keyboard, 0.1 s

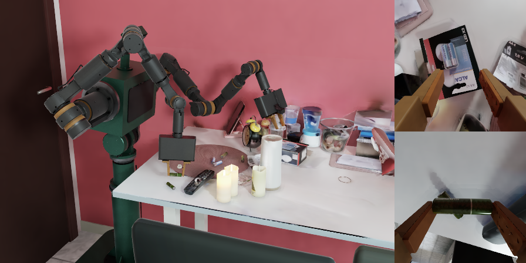R -84 761 1612, -6 99 -9, 100 6 2, 49. L 362 651 1869, 36 89 -26, -77 13 -63, 33. Camera 814, 0 34 94, 100 0 0

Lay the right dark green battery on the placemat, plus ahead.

R> d9 f1 w15 i2 e3 l1 x7 L> x1
